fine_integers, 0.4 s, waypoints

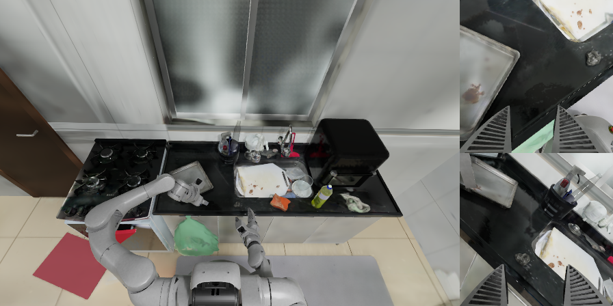R 410 -130 141, 85 12 -52, 42 -74 52, 82. L 500 110 127, 31 -22 -93, -56 -83 1, 63. Camera -72 -16 1268, 63 -3 -77, -1 -100 3
40971,-12971,14137,23375,9820,13807,8237,50022,10966,12681,28363,-8748,5535,6337

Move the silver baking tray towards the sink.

43808,-10041,13470,21968,11911,12578,7289,49867,17690,13757,28953,-7749,5428,6532
